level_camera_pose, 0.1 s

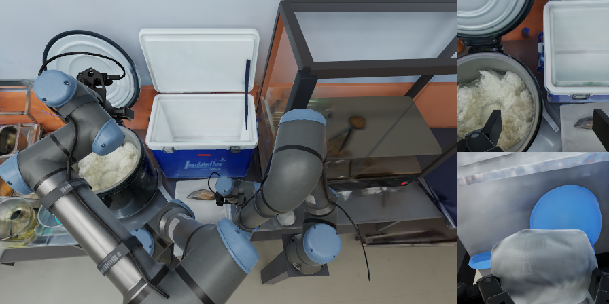R 103 1152 421, 34 94 8, 9 -12 99, 71. L -362 615 521, -5 87 49, 100 4 3, 88. Camera 1234, 1 84 54, 100 -2 0
R526788355534594508509488599071 L409654380495587549600504503088

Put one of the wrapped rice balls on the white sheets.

R519790354528596503533488594071
